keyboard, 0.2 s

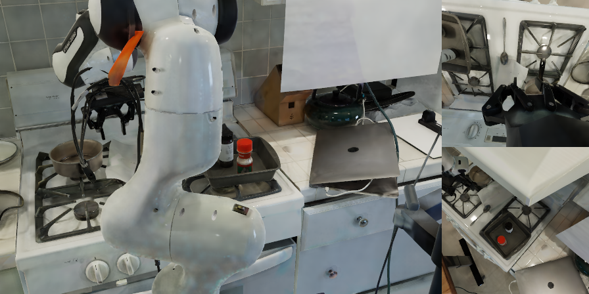R -293 571 1131, 0 99 14, -91 6 -40, 50. Camera 748, 0 48 88, 100 0 0

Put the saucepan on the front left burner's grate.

> a41 f10 s1 k3 q2 l1 x1
